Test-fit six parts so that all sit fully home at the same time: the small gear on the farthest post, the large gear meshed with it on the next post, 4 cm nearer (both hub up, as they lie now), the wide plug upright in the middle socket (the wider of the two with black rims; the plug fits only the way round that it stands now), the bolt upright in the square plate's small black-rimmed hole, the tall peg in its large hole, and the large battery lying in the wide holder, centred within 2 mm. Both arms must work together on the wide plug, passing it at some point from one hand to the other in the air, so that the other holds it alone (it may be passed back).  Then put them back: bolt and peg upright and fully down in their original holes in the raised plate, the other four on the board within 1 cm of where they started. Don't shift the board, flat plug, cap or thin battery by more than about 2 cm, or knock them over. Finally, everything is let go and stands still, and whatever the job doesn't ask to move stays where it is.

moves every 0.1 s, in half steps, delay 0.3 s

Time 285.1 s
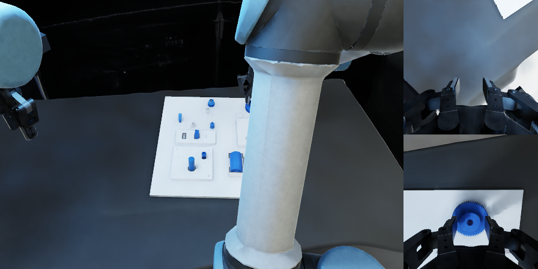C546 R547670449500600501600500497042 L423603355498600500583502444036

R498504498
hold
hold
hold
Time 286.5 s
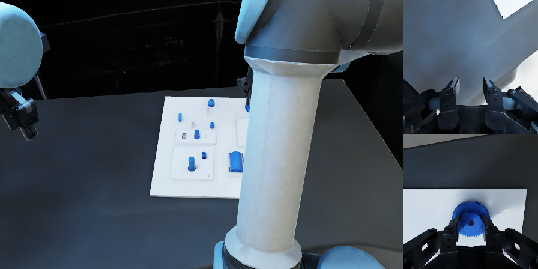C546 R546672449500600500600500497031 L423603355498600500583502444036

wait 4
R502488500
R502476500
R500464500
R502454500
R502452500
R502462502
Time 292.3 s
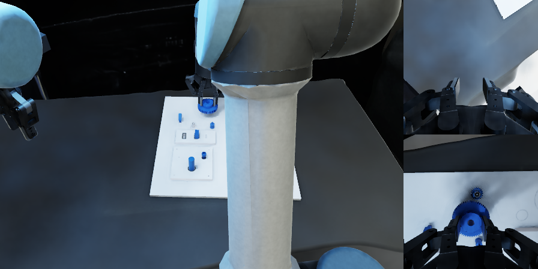C546 R508665443500600500600500496031 L423603355498600500583502444036

R500516496
R500516498
R500516500
R502514500
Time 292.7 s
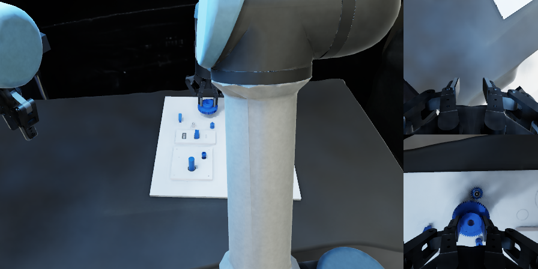C546 R508666443500600500600500495031 L423603355498600500583502444036

R502514502
R502512502
R502512502
R502510502
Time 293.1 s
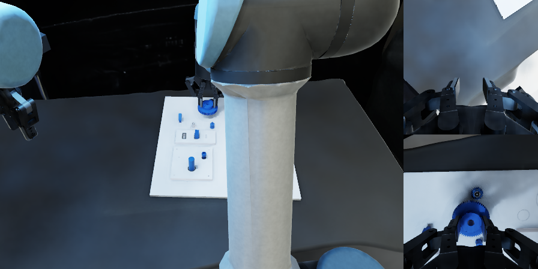C546 R508667443500600500600500495031 L423603355498600500583502444036

R502508502
R502506502
R502506502
R500506502
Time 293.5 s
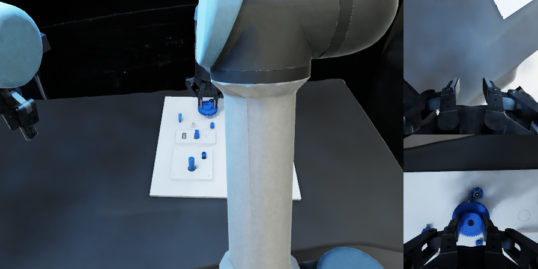C546 R508667443500600500600500495031 L423603355498600500583502444036

R500504500
hold
hold
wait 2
R500502498
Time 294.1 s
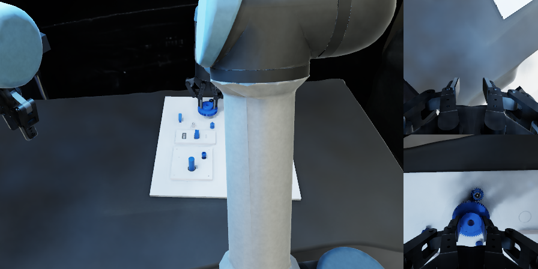C546 R508668443500600500600500495031 L423603355498600500583502444036

R500504498
R500506498
R500508498
R500508498
R500510498
R500510498
R500510498
R500510498
R500510498
R500508498
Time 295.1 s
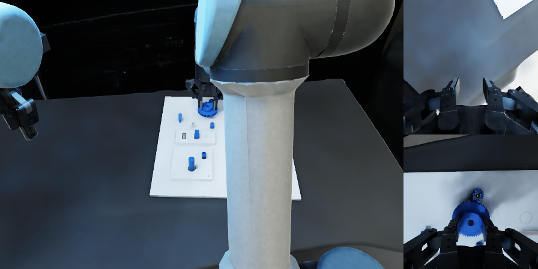C546 R508669443500600500600500495031 L423603355498600500583502444036

R500506498
R500504498
hold
hold
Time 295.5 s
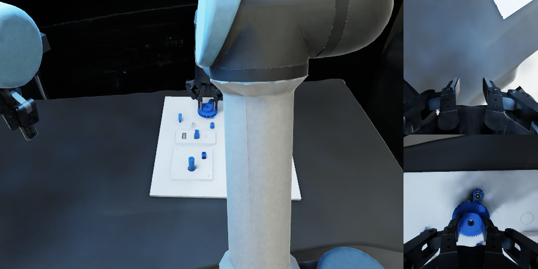C546 R508670443500600500600500495031 L423603355498600500583502444036

R500506500
R500510500
R500512500
R500512500
R500508500
R500506500
R500502500500502500514
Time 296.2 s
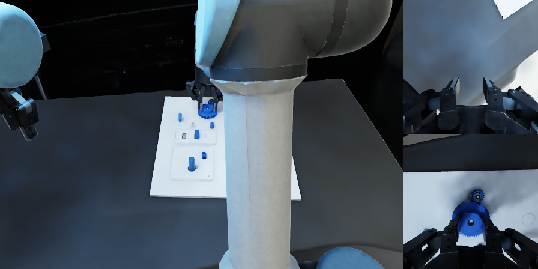C546 R508671443500600500600500495031 L423603355498600500583502444036

R500498502500502500511
R500498502500502500511
R500498502500502500511
R500486502500500500511
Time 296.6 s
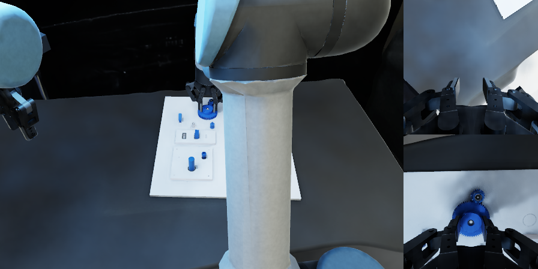C546 R508672443500600500600500495031 L423603355498600500583502444036

R500474502
R500472502
R500472504
R499476506
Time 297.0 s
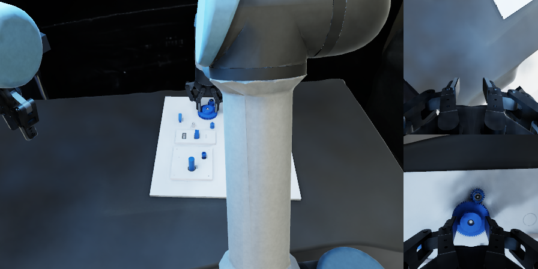C546 R508672442500600499600500495042 L423603355498600500583502444036

R499480506
R499482506
R499486506
R499490506
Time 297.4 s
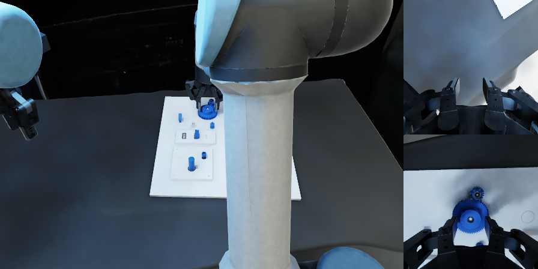C546 R508670442500600498600500495042 L423603355498600500583502444036

R500494504
hold
hold
hold
